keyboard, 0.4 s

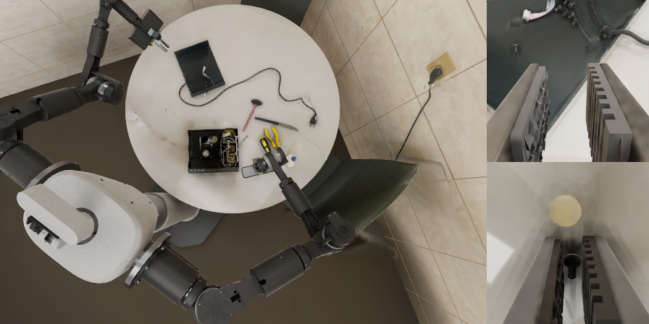R 66 1326 111, 0 100 0, 97 0 24, 8. L -345 1200 653, 61 71 -37, -52 1 -85, 15. Camera 1338, 0 99 12, 100 0 0

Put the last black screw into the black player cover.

R> d2 r5 w1 x8 L> x1
